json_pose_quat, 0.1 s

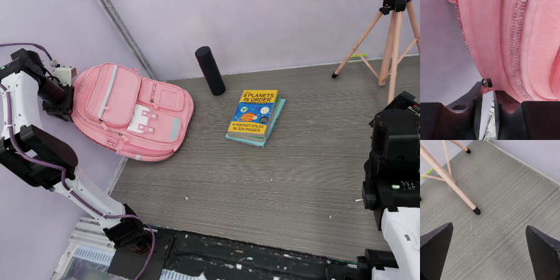R 290 -375 192, 81 -54 -23, -59 -74 -33, 86. L 289 578 274, 33 43 -84, 22 -90 -38, 11. Camera -114 -197 702, 53 41 -74, 24 -91 -33
{"right": {"position": [0.290, -0.375, 0.192], "rotation": [0.077, 0.700, -0.352, 0.617], "gripper": 0.086}, "left": {"position": [0.289, 0.578, 0.274], "rotation": [0.212, -0.956, -0.072, -0.188], "gripper": 0.011}}

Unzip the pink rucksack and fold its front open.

{"left": {"position": [0.289, 0.577, 0.284], "rotation": [0.216, -0.954, -0.072, -0.197], "gripper": 0.000}}
